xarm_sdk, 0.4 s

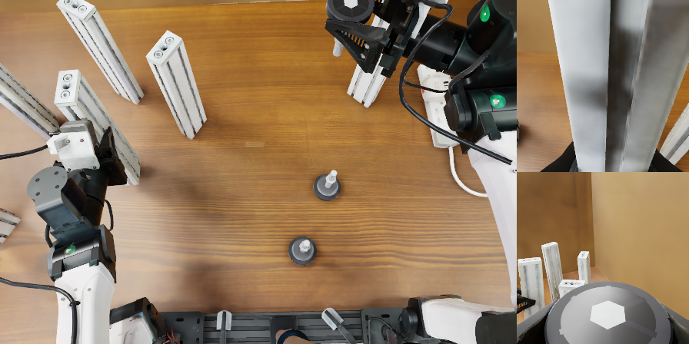R 393 -76 450, 46 89 -1, 89 -46 -2, 57. L 334 316 207, 95 4 -32, 5 -100 4, 30. Camera 28 32 911, 31 1 -95, -2 -100 -2
right.set_servo_cartesian([393.5, -75.8, 450.1, -129.7, -88.8, 12.0])
right.set_gripper_position(511)
left.set_servo_cartesian([334.3, 315.8, 207.1, 173.4, -71.4, 9.2])
left.set_gripper_position(272)

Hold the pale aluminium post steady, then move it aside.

right.set_servo_cartesian([393.6, -75.9, 450.0, -125.0, -88.6, 7.4])
right.set_gripper_position(396)
left.set_servo_cartesian([329.4, 199.6, 247.5, 177.2, -78.5, -14.6])
left.set_gripper_position(122)
